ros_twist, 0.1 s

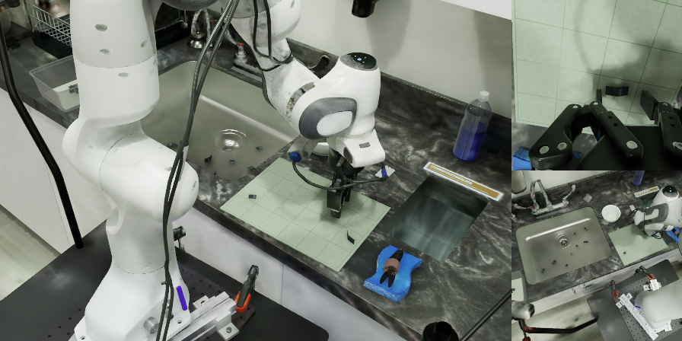R 384 -199 25, 0 0 -100, 99 15 0, 55. Camera -439 -544 830, 64 44 -63, 57 -82 1

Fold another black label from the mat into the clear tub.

twist: {linear: {x: -0.012, y: 0.003, z: -0.012}, angular: {x: 0.00, y: 0.00, z: 0.00}}
gripper: {position: 0.054}
